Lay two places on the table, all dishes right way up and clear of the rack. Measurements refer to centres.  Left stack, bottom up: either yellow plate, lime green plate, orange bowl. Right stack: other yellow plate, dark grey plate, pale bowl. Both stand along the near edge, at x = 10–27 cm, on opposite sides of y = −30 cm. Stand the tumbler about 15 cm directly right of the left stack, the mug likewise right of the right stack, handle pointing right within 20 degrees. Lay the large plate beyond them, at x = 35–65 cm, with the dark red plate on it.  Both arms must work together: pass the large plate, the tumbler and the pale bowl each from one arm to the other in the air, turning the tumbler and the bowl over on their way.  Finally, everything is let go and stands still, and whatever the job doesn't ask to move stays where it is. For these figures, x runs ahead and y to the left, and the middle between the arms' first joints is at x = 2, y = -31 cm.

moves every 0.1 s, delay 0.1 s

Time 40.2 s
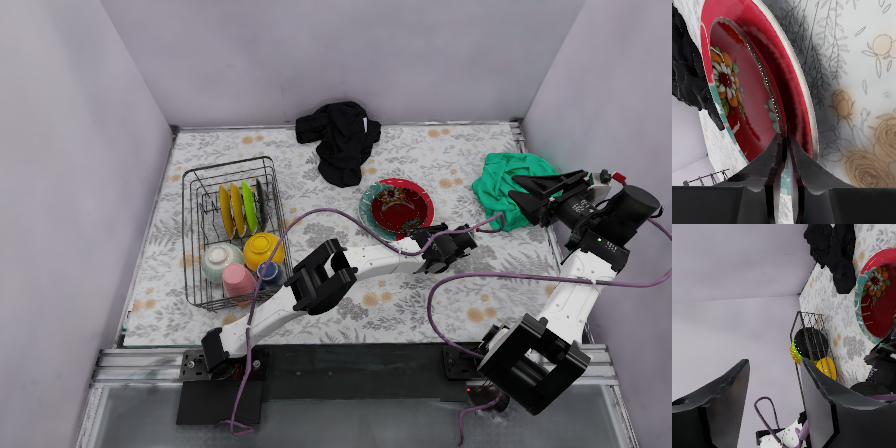C560 R588663370455516588512599488042 L546732382505560580520578441005

R499499497 L497496507504497500497
R499499497 L497495507504498500497
R499500498 L497495506503498500497
L497495505503498500497
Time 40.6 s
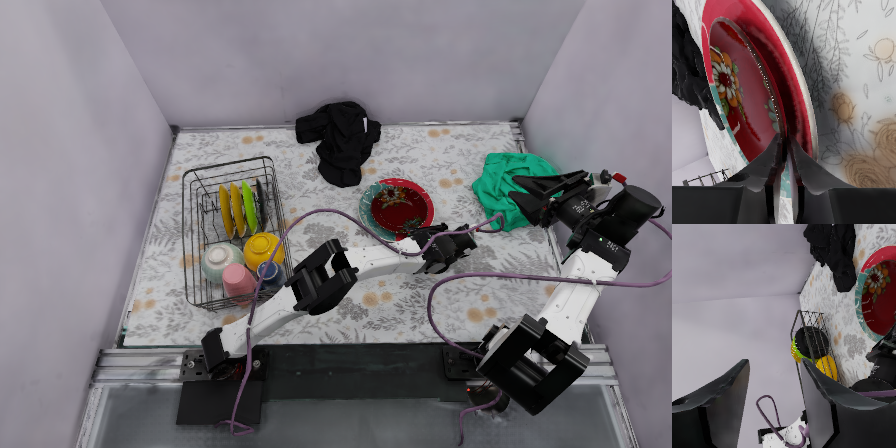C560 R588663369454517587512598488042 L546732382505558581521579442005

L497495505503498500497
L497495505
L497495504
L497494503
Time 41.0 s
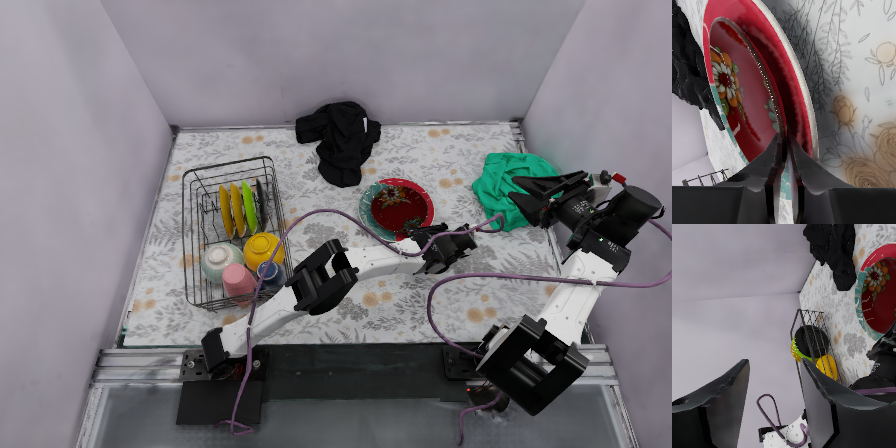C560 R588663369454517587512598488042 L546732383504557582521579443005

L498495503
L499496502
L500497501
L500497500
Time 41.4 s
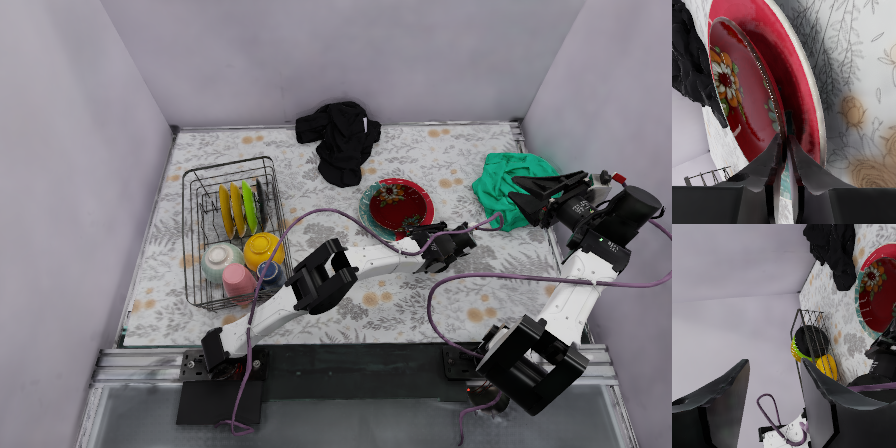C560 R588663369454517587512598488042 L545732384503556583522580444005

L501497500
L501498499
L501498500
L501498500
L501498499
L501498500
L501498500
L501498500
L501498500
L500496500500501500514
L500493500500501500506
L500492501499501500510
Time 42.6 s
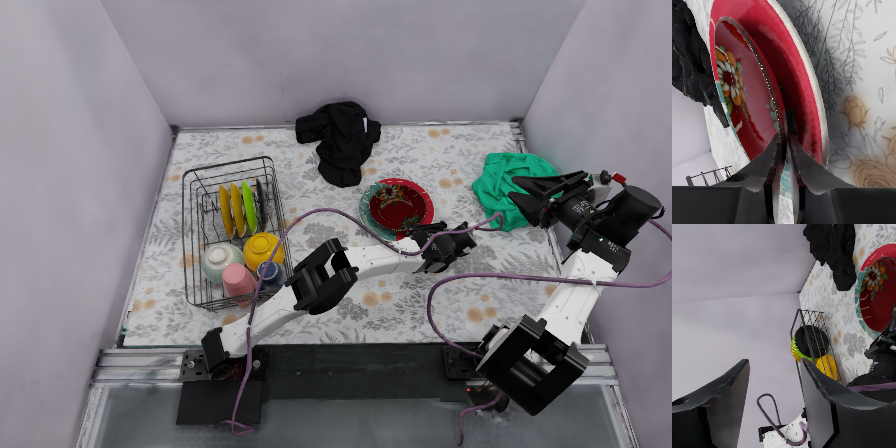C560 R588663369454517587512598488042 L545731384502555583521581446014

L500491500
L500490500498501499512
L499490500497501499509
L497490499497500499514
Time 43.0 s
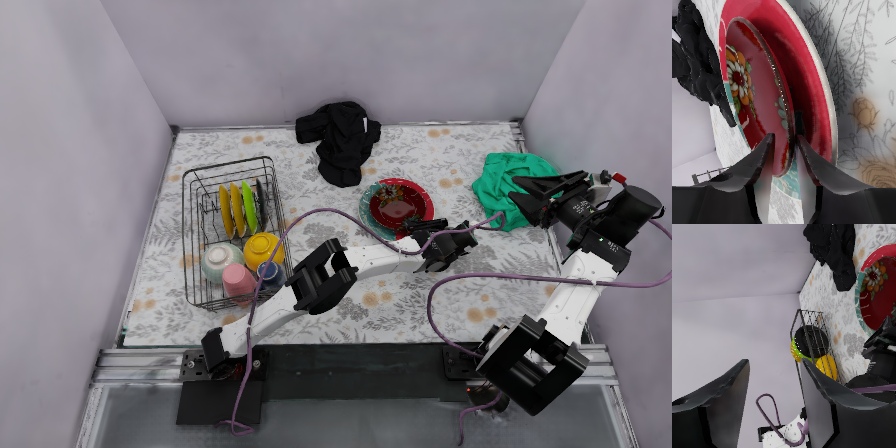C560 R588663369454517587513598488042 L545730385502554584521582446023

L496488499497499498508
L498488490497498498507
L501488481497498498500
L505489470495498496500
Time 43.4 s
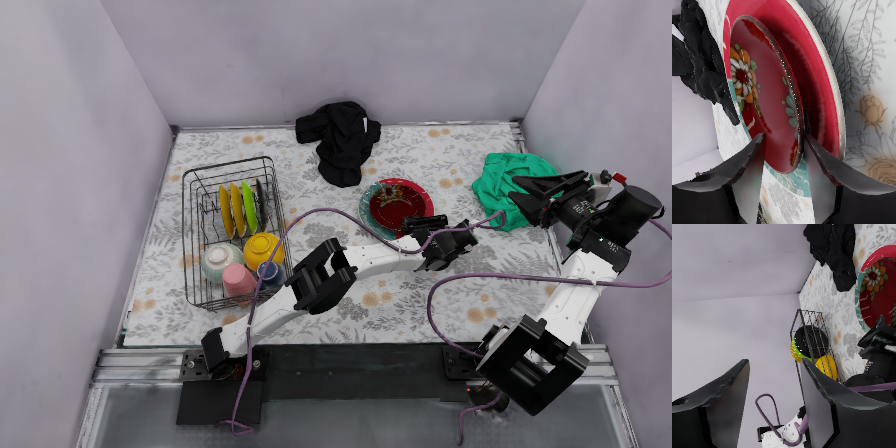C560 R588663369454517587513598488042 L545728385501554584521582447033

L509493460492499493500
L494489464487496490500
L477482472483492488500
L457473485480487485500
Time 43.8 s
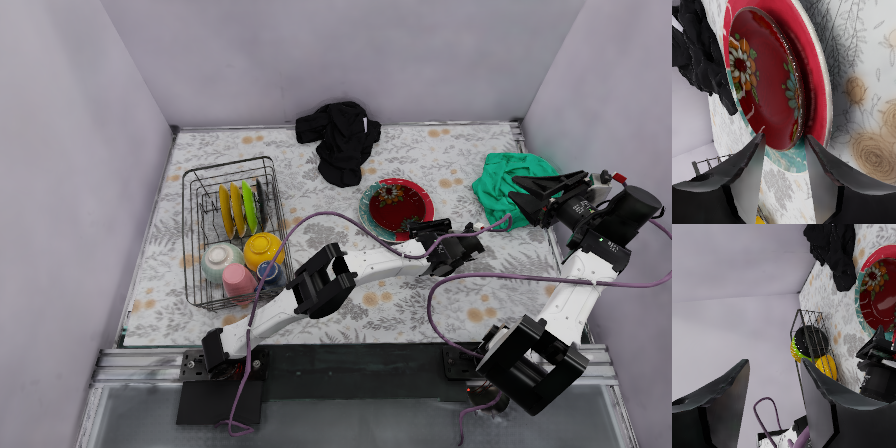C560 R588663369454517587513598488042 L545723378501556583526580446033

L442473494477484484500
L440483497476485485500
L445494494477487487500
L453502487477490488500
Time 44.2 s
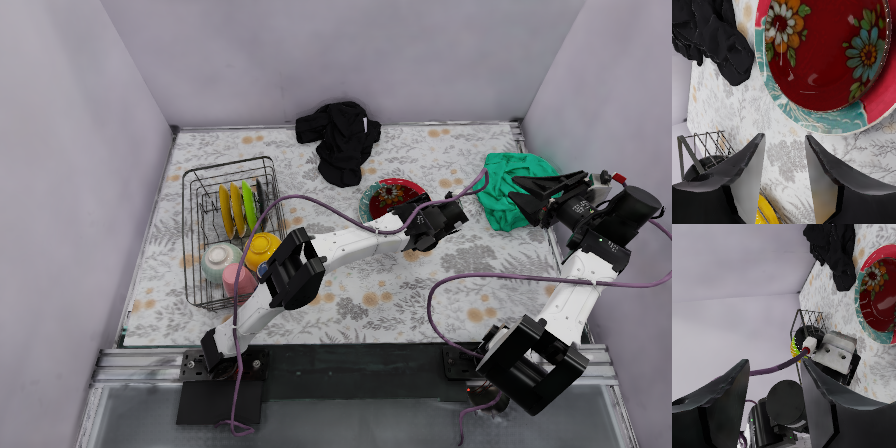C560 R588663369454517587512598488042 L529708383498564577548568445033

L459506481478491488500
L459504480479492487500
L458501481480491486500
L469504482483494489500
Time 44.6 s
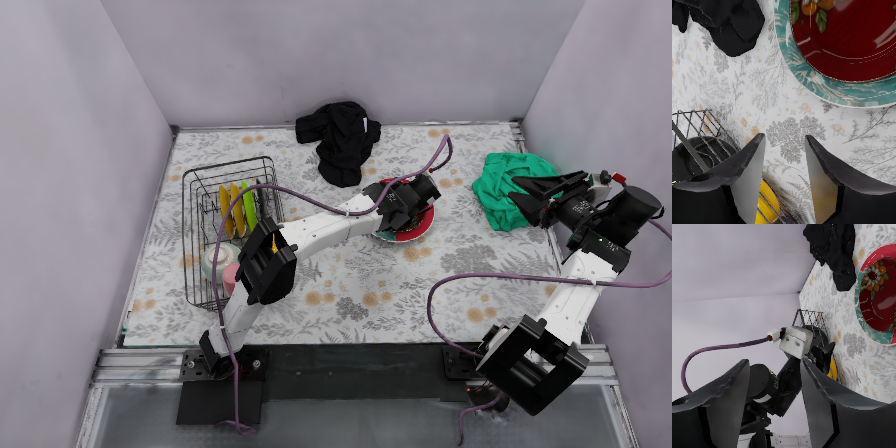C560 R588663369454517587512598488042 L515703383498571570560557444033

L470504481483494488500
L470506479483494488500
L463506478481493487500
L470505480483494488500
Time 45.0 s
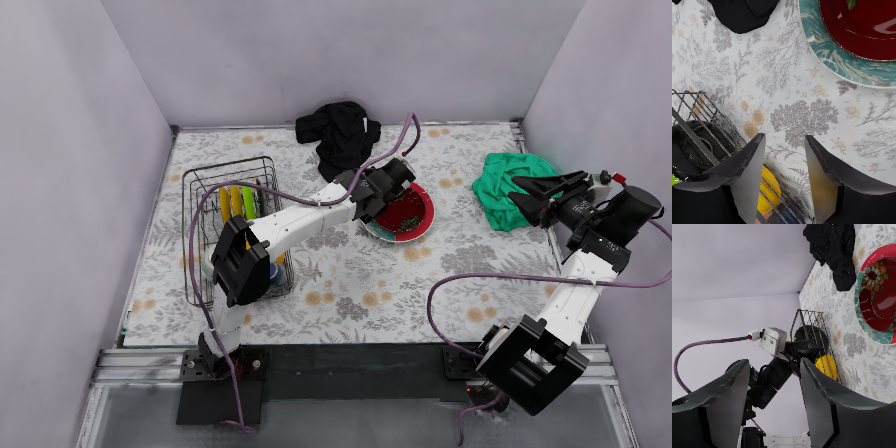C560 R588663369454517587512598488042 L505698383500575566570547446033

L470503480484495487500
L470505477484495487500
L465506475482494486500
L474507477484495487500
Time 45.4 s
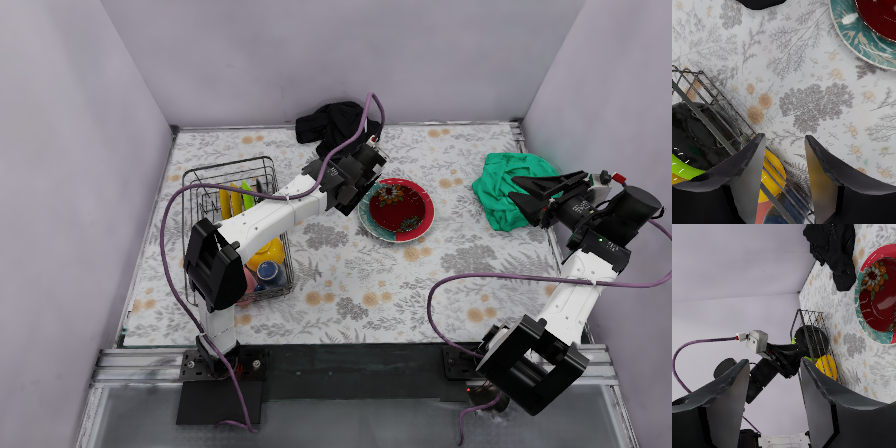C560 R588663369454517587512598488042 L493693384502578563578538450033

L474505477484496486500
L474507475484496485500
L468507474482495484500
L477508476484497486500
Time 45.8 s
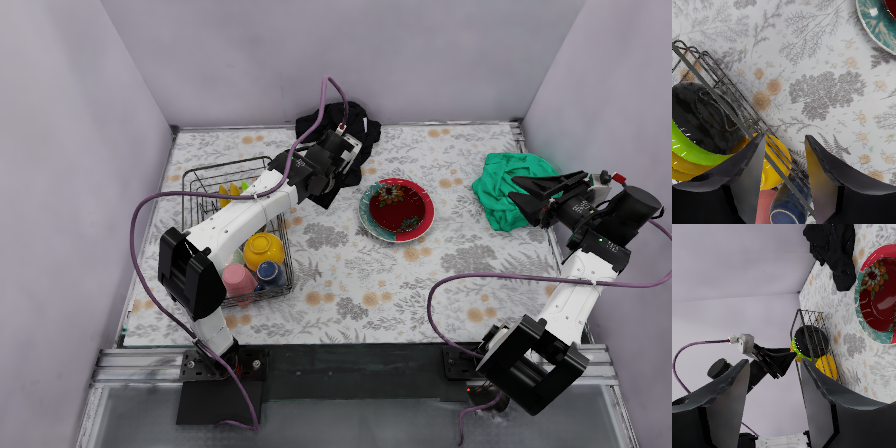C560 R588663369454517587512598488042 L481688383506579561585527456033

L479507476484497484500
L479509475484498483500
L471509475483496482500
L481510477485498485500
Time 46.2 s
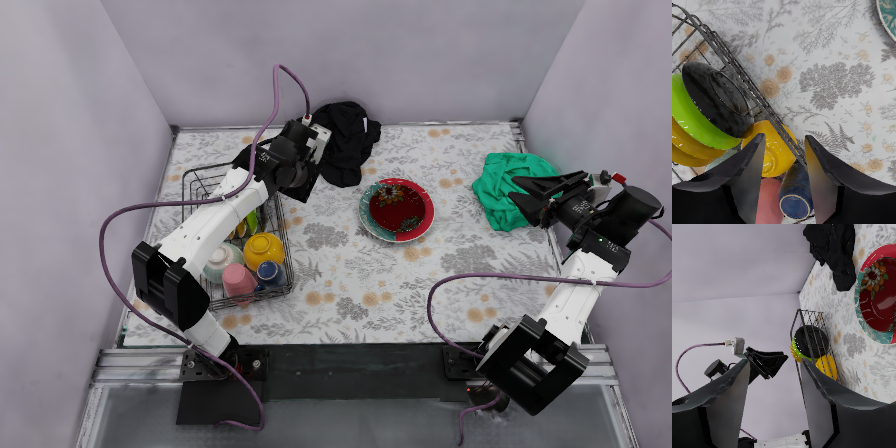C560 R588663369454517587512598488042 L470684383510580559591516463033

L484508477486499483500
L485511478485500481500
L476511479484498479500
L471510482486496479500
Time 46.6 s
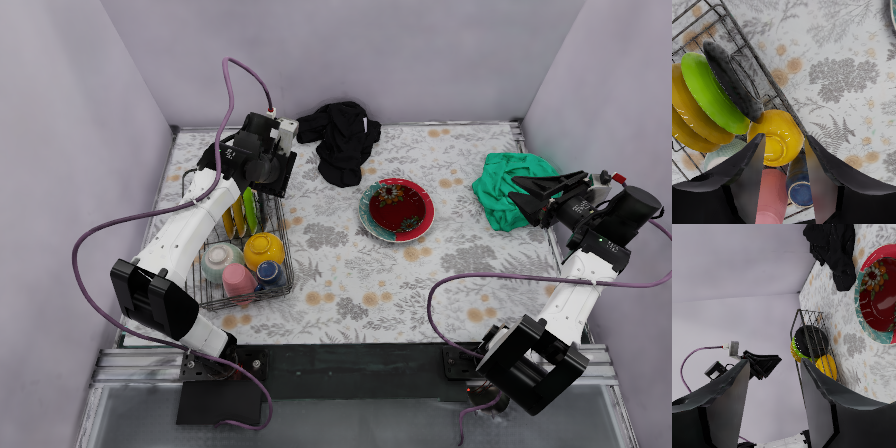C560 R588663369454517587512598488042 L458680383514580558596505472033

L475510482488497478500
L478512483489498477500
L479515486490498477500
L480518489491498477500
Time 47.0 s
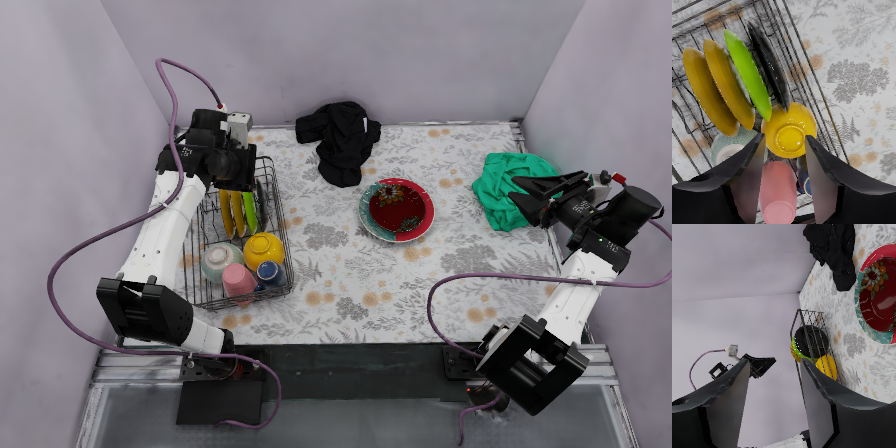C560 R588663369454517587512598488042 L442679383516579559598491485033

L481520491492498477500
L495517492494502480500
L496519496496501479500
L497523498497501478500
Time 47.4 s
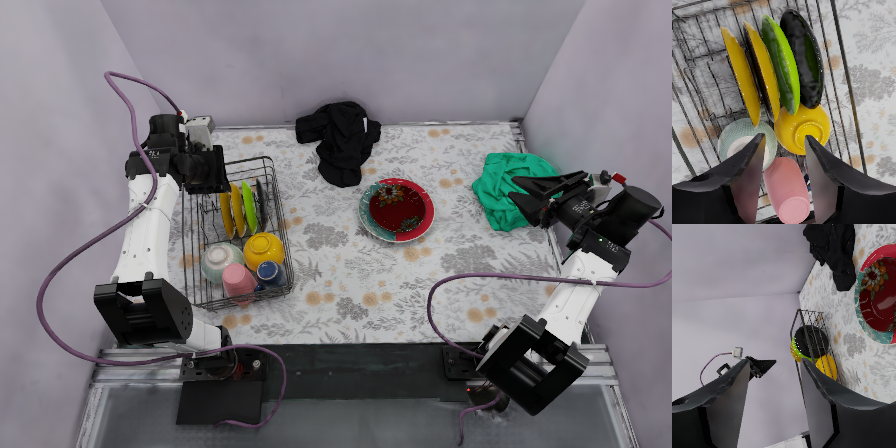C560 R588663369454517587512598488042 L430681383518578559598481494033

L491527499497499477500
L494524500497500479500
L503524502498502480500
L510525504497504481500
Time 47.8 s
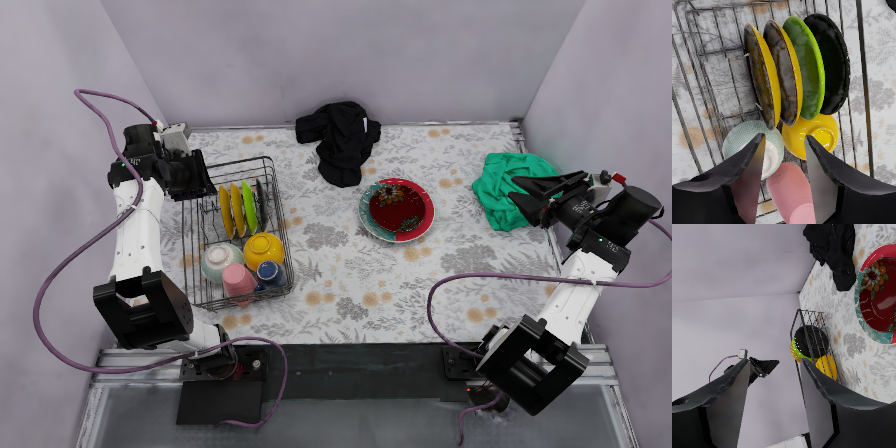C560 R588663369454517587512598488042 L420684383519576562596473503033

L512529503496504481500
L513528502496504482500
L514526500496504483500
L515523499496504483500
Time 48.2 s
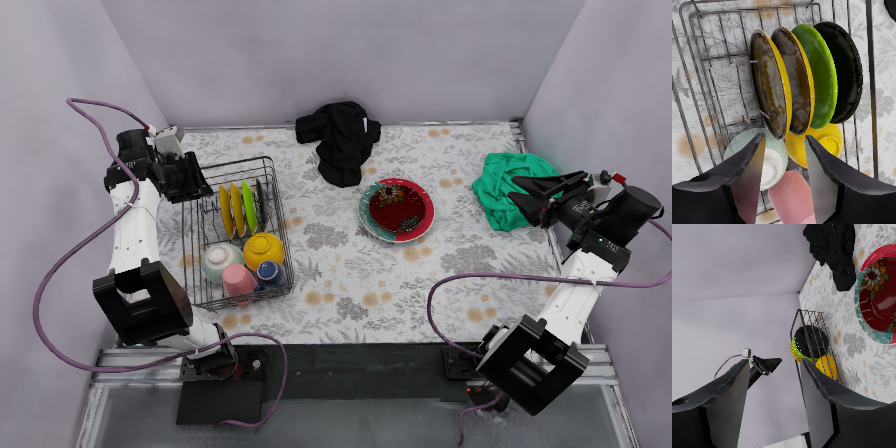C560 R588663369454517587512598488042 L417689385521575563595469505033

L516522500496504483500
L516522499496503483500
L516523498496503483500
L517522497496503483500
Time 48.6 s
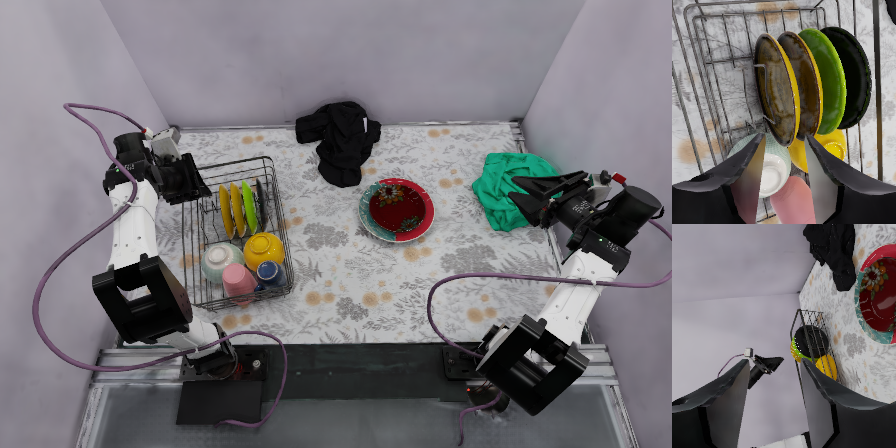C560 R588663369454517587512598488042 L416691386522574563594467506033

L519519497496504484500
L521517497495504484500
L522516496495505484500
L523515495495505484500
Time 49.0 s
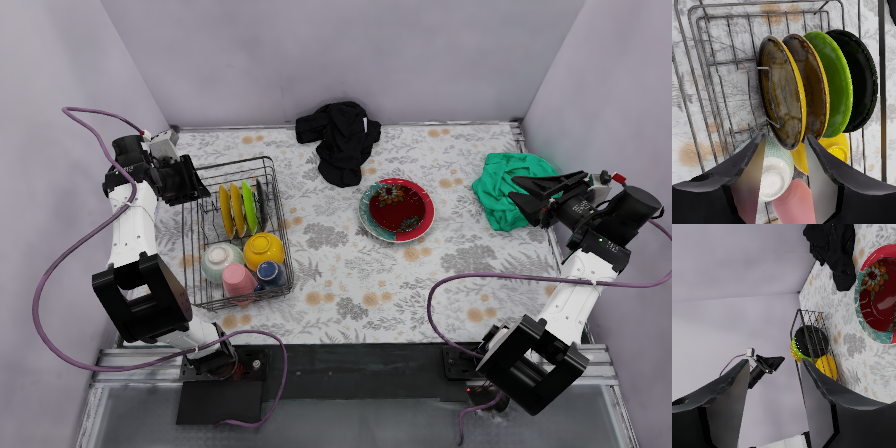C560 R588663369454517587512598488042 L415692386522574564594466507033

L523514495495505485500
L521512495496504486500
L518507496498504488500
L515500497500503491500
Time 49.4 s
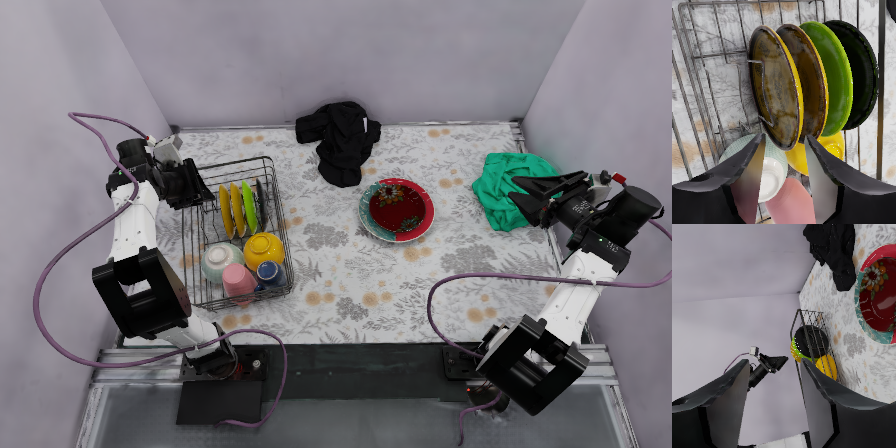C560 R588663369454517587512598488042 L418697385529575560591459507033

L511497499501503494500
L507496500501502496500
L504497500
L502498500
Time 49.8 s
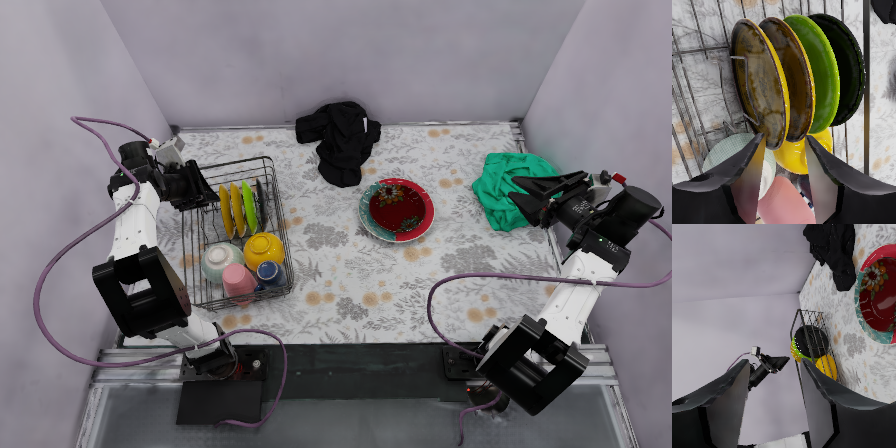C560 R588663369454517587512598488042 L420696385534572560589454505033

hold
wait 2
L502505502500501499500
L505510504501502498500
L508514506
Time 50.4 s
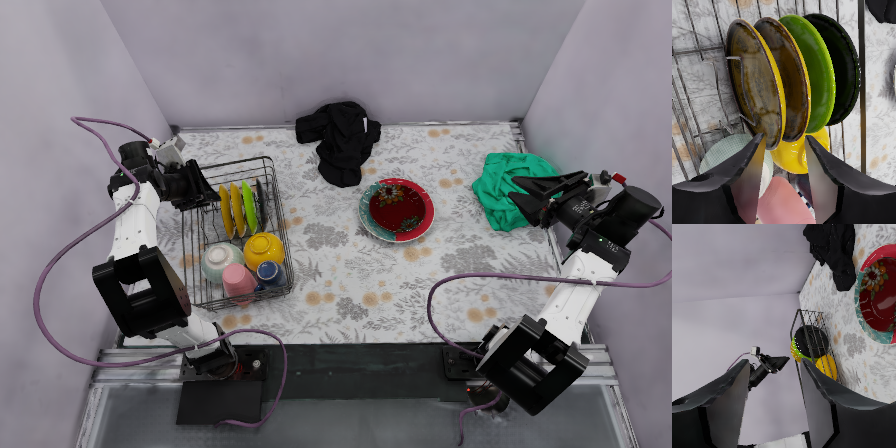C560 R588663369454517587512598488042 L421696385535572560588453505033

L508517507
L508514508
L507509508
L507508508502501500488
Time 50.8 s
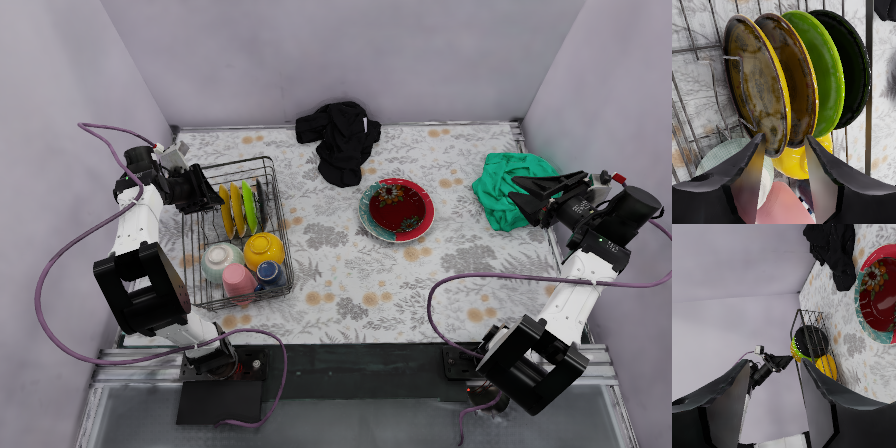C560 R588663369454517587512598488042 L422701386537572559587451505033

L507508507502501500488
L507510507501501500491
L508511506
L506508506
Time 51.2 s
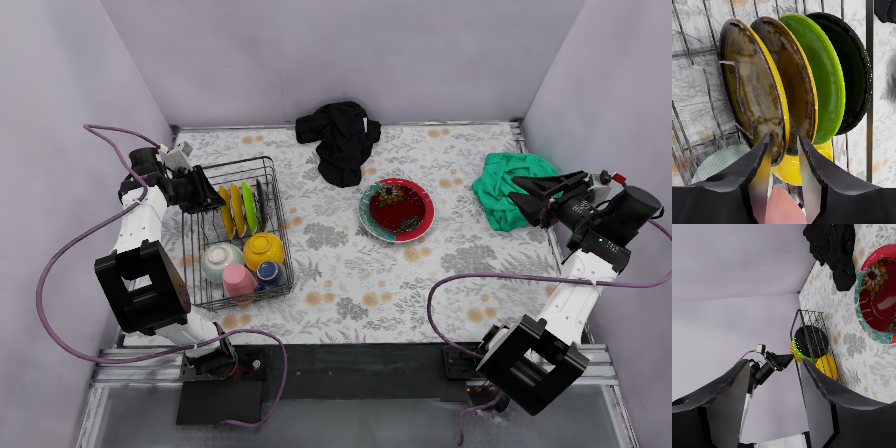C560 R588663369454517587512598488042 L423703387537571559587451504021

L504505504
L502503504
L502503503
L502503503
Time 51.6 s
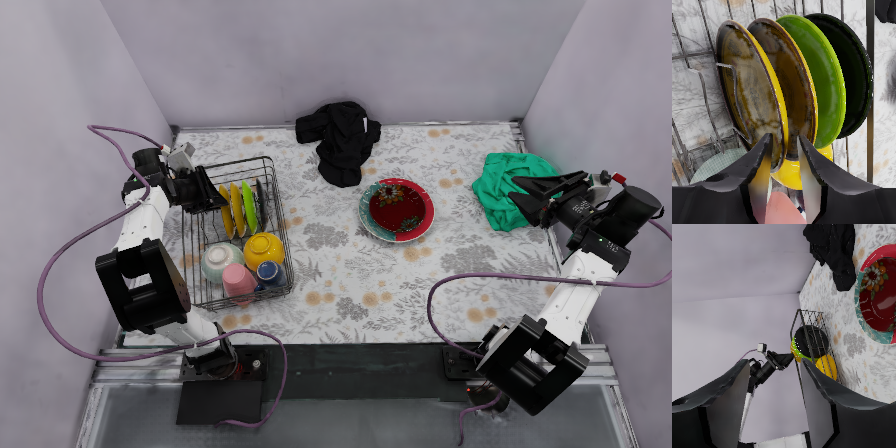C560 R588663369454517587512598488042 L424703387538571560587451504021

L502503503
L502503502
L501502501
hold
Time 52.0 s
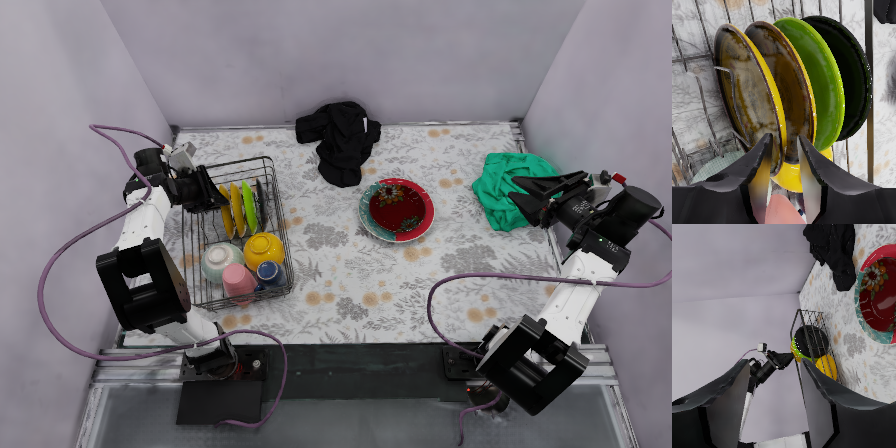C560 R588663369454517587512598488042 L424704388538571560587451503021

hold
hold
L499501500500499501480
L499501500500499501480
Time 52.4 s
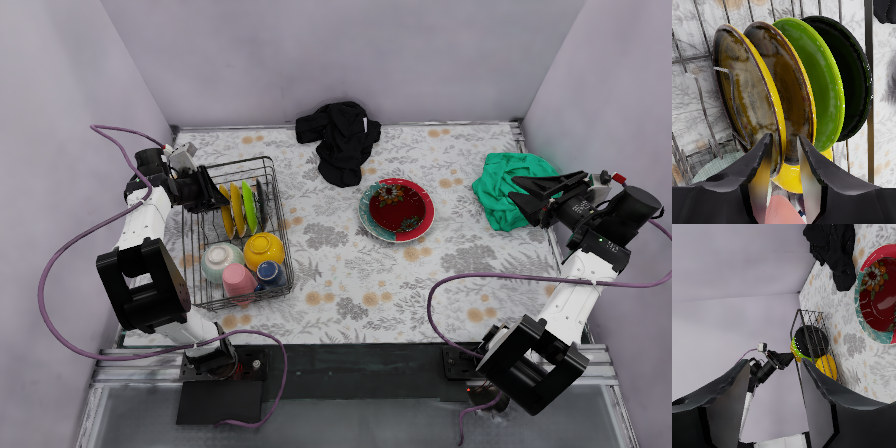C560 R588663369454517587512598488042 L424704388538571560587451503013

L499500500500499501488
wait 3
L501487498499500500496
L502475497
L502456495498500500496
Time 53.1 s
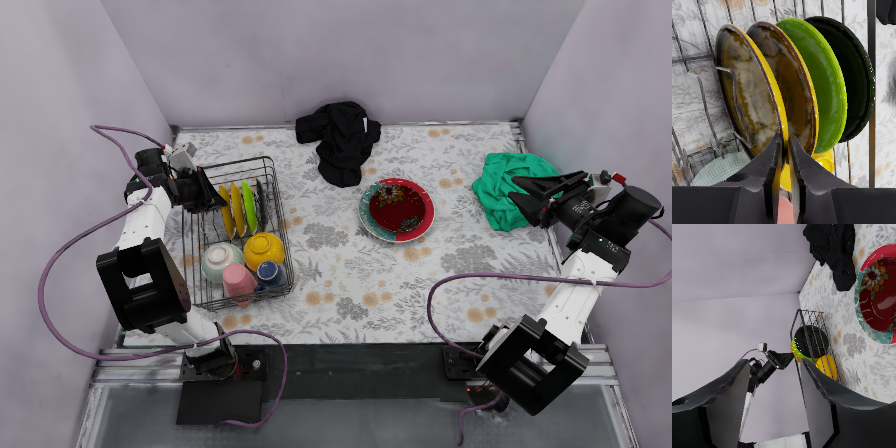C560 R588663369454517587512598488042 L424704388537571560587451504006

L504438493497500499496
L502428492499503503496
L500429489499505507496
L502440485499510512496
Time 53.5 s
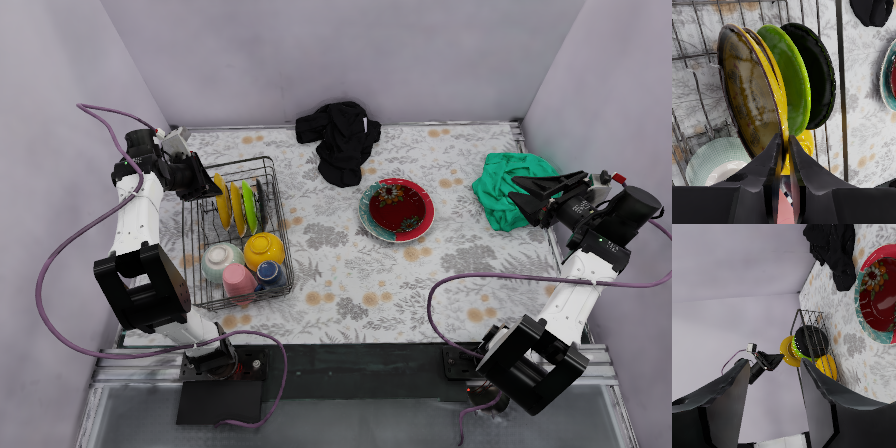C560 R588663369454517587512598488042 L425686388536572559588453504006

L504451484500515517496
L507463483500518520496
L510470482500520522496
L509474482501521522496
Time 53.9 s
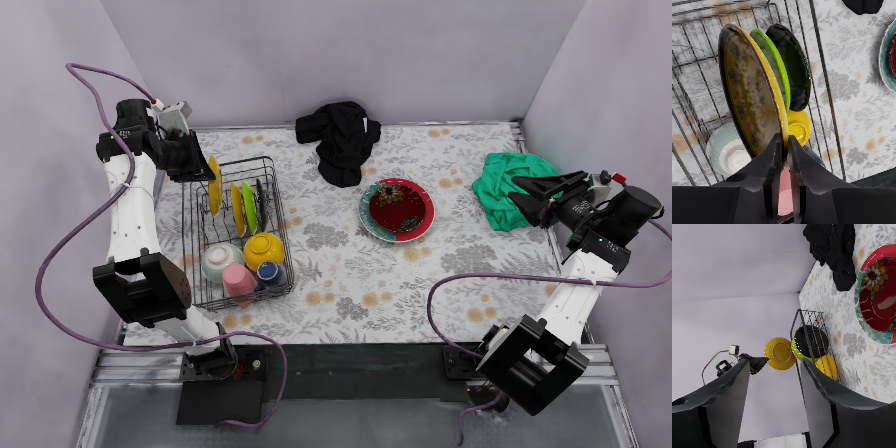C560 R588663369454517587512598488042 L428673386531577555595469491006

L506475483501520523496
L507476484503520523496
L509477486505520523496
L515480485506520521496
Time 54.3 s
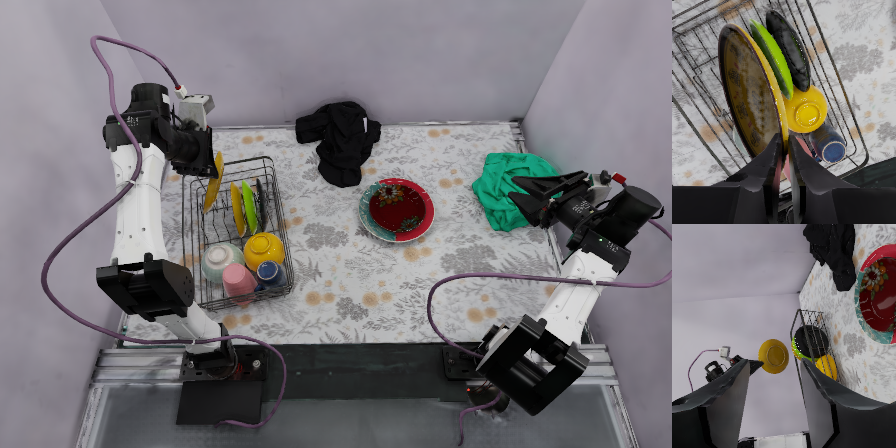C560 R588663369454517587512598488042 L432667382525583550595489472006

L519481485508520520496
L525481483511520519496
L530479481513521518496
L533482478515520516496
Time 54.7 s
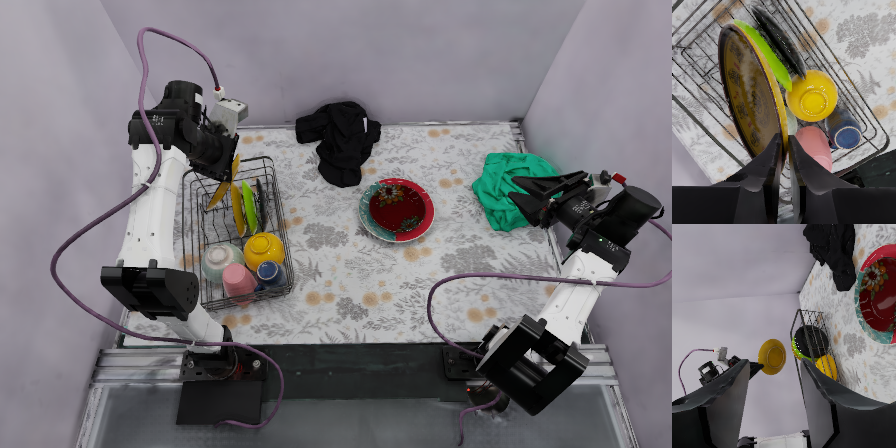C560 R588663369454517587512598488042 L442667377521586547587505452006

L533486482515519514496
L524489490514514511496
L525490495514513509496
L528491497514513508496
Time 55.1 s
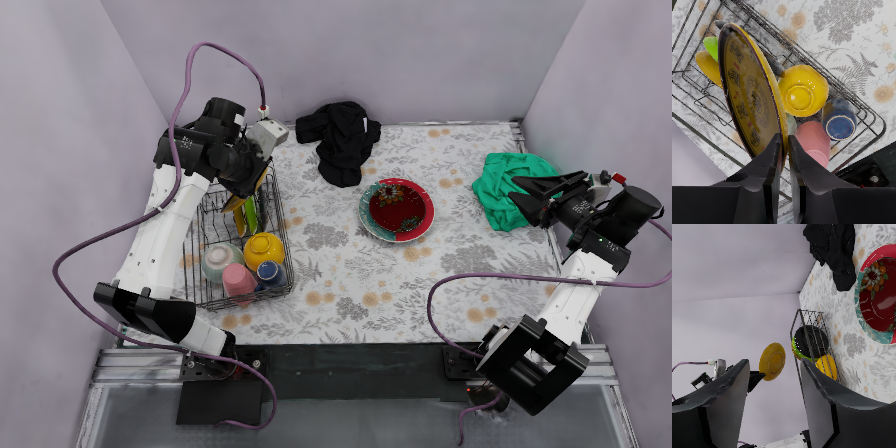C560 R588663369454517587512598488042 L455667370522585548575517436006

L529491496514513507496
L534491494515514506496
L534491495516514504496
L535492495516514504496
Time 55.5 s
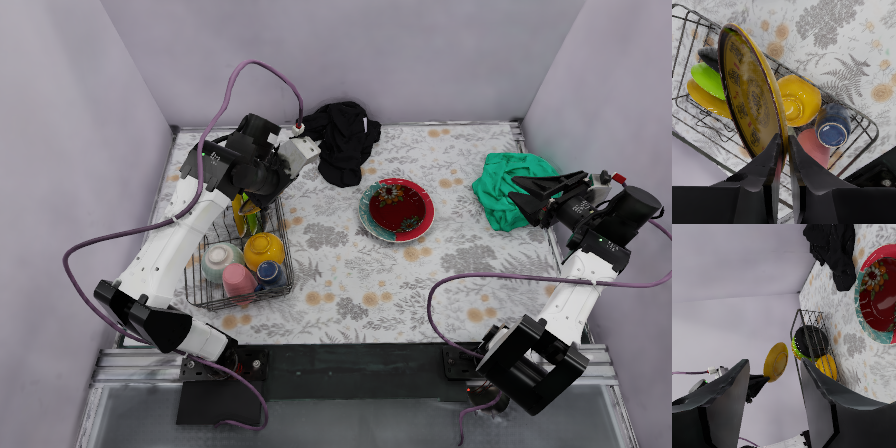C560 R588663369454517587512598488042 L467671366523584549562526426006

L524488500514510502496
L525488502514510501496
L527489501514510501496
L534494498514513502496
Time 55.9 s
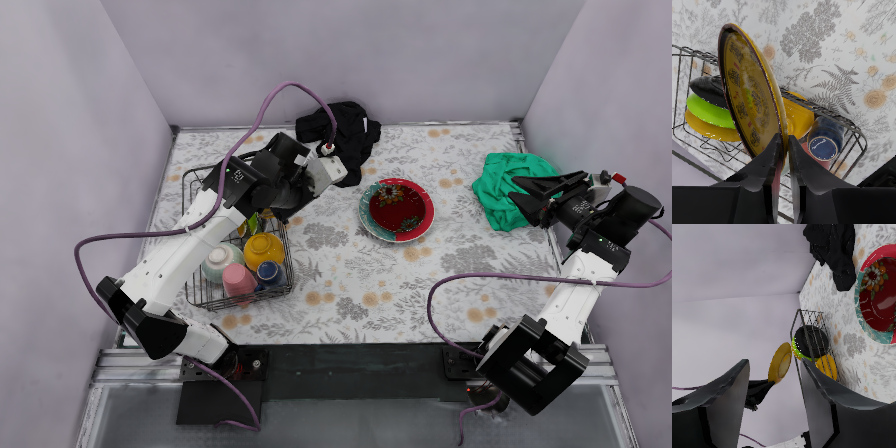C560 R588663369454517587512598488042 L476673363526582551551533420006

L529491498513511501496
L529491501513511500496
L531492502514511500496
L536496500515514501496
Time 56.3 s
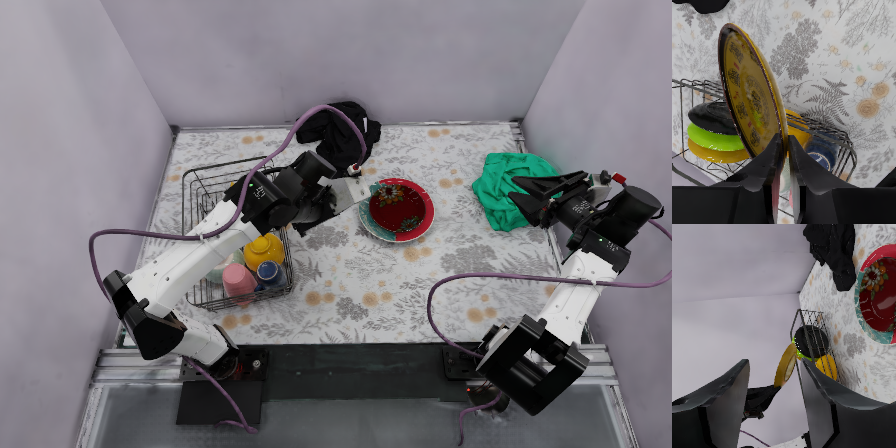C560 R588663369454517587512598488042 L486676359531580551539538416006

L530494501512511501496
L531495503512511500496
L534497504513512500496
L539501502514514501496
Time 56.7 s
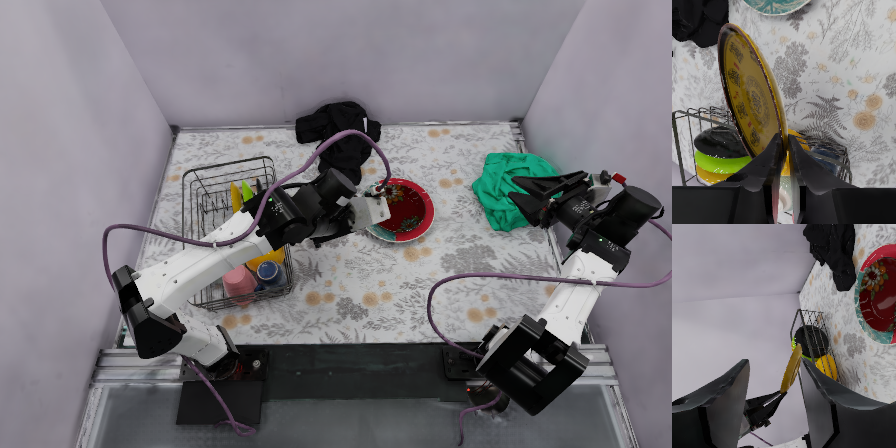C560 R588663369454517587512598488042 L496678355537578551527544414006

L545505498515516501496
L547504499515517500496
L545502501516515499496
L545501502516516498496
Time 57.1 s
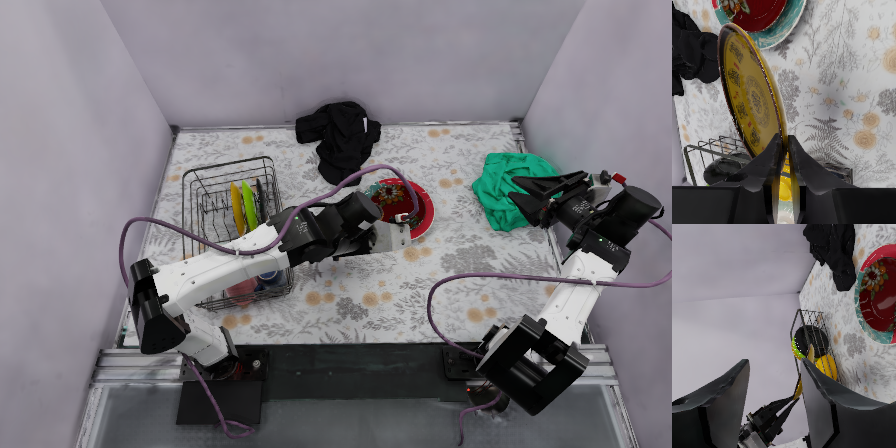C560 R588663369454517587512598488042 L508685350543576549508550414006

L546501501517516497496
L544501502516516497496
L545501501517516496496
L547501501517517495496
